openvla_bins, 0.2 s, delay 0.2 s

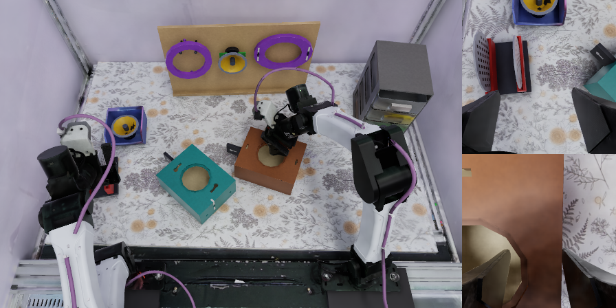R 135 -30 1069, -54 22 81, 36 -81 46, 56. L -336 31 871, -10 -46 89, 99 -12 5, 80. Camera 972, -2 -50 -87

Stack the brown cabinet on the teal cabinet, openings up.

128 127 124 127 128 128 1 128 128 128 128 128 128 231
